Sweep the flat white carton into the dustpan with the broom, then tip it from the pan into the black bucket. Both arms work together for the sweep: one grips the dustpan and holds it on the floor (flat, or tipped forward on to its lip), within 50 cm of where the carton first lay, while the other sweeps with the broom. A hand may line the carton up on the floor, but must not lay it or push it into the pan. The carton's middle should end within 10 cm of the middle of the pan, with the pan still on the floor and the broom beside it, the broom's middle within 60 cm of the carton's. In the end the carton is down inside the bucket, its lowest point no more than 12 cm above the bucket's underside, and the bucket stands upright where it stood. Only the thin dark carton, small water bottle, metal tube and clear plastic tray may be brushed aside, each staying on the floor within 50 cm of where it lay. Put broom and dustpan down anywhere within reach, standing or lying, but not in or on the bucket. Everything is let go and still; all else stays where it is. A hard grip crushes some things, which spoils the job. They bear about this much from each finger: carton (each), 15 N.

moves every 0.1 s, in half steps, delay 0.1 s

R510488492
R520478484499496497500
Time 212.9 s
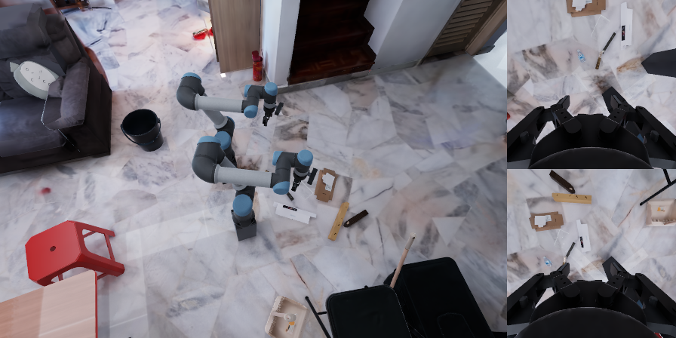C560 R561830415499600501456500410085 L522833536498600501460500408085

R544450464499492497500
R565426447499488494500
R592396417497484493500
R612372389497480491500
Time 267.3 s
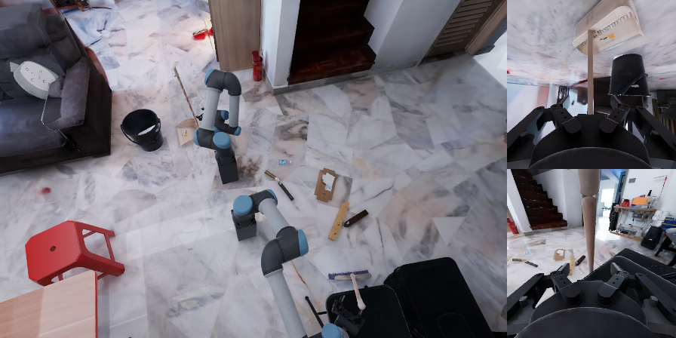C560 R621849266558532575580492441085 L380905621417537542457506410085

done
